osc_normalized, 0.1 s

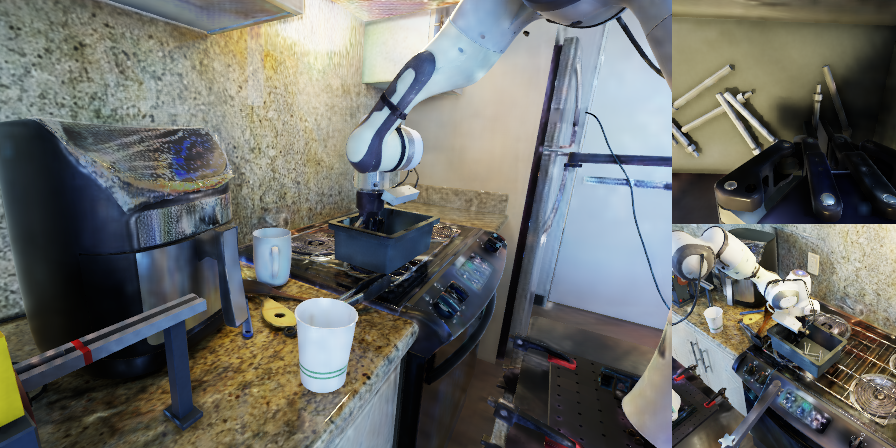R 587 -206 29, 0 0 -100, 5 100 0, 5. Camera 205 535 319, 53 -81 -25, -83 -55 3

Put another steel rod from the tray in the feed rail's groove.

[-0.003, -0.004, 0.070, 0.000, 0.000, 0.000, 0.99]
